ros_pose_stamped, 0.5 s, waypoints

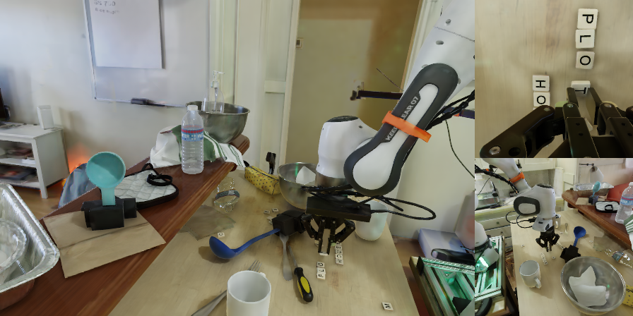R 358 -107 32, -2 0 -100, 100 2 -2, 17. Camera 416 598 514, 24 -91 -34, -96 -27 4
pose: {position: {x: 0.3581, y: -0.1069, z: 0.0322}, orientation: {x: -0.699, y: -0.715, z: 0.007, w: 0.008}}
gripper: {position: 0.0170}

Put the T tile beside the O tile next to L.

pose: {position: {x: 0.3628, y: -0.1075, z: 0.0306}, orientation: {x: -0.702, y: -0.712, z: 0.001, w: 0.007}}
gripper: {position: 0.0072}
